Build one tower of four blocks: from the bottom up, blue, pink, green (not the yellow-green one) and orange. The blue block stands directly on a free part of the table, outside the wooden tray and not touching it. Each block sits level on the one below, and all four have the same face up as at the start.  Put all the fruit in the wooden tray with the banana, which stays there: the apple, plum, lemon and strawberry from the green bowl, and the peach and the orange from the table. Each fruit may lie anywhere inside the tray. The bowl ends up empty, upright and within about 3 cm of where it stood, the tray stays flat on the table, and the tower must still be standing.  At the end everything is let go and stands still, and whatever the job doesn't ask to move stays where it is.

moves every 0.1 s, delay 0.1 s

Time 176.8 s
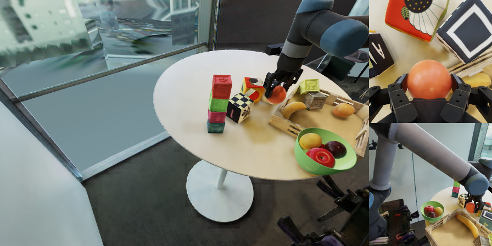C546 R588603388499600499594501533066

R583478465
R595489460
R602496457
R605503455
R606507454
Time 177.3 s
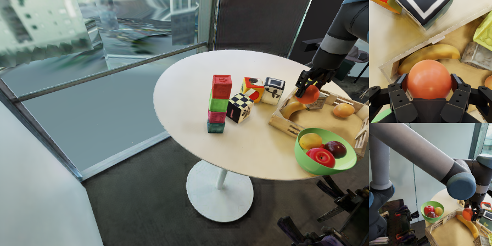C546 R615599378499600499594501533066

R599514457
R591520460
R570529469
R551536477
R531539485
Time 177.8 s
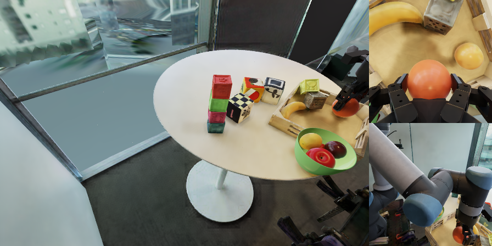C546 R641605367499600499594501533066

R518540491
R509534495
R505528497
R502519498500500500518
R501512499500500500518
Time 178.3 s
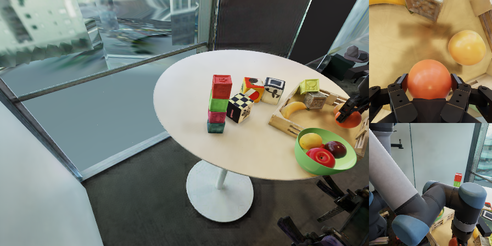C546 R645616365499600500594501533066

R501507499500500500518
R501504499500500500518
R501502499500500500517
hold
hold
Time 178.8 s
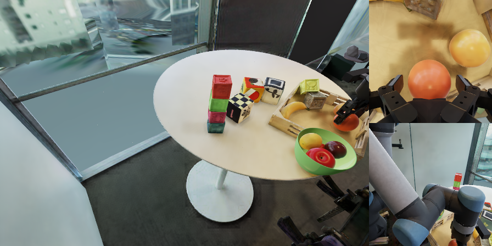C546 R645617365499600500594501533084

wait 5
R500490500
R500481500
R496466498500500499487
R493453497501500499487
R483449491502500498487
R474448485503500498490
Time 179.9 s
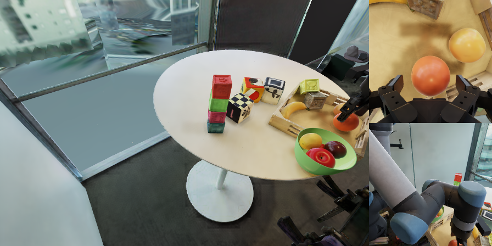C546 R644610364499600499594501533075

R458452476503500497500
R445457467504500497500
R429466458505500496500
R418473450506500496500
R412481446506500496500
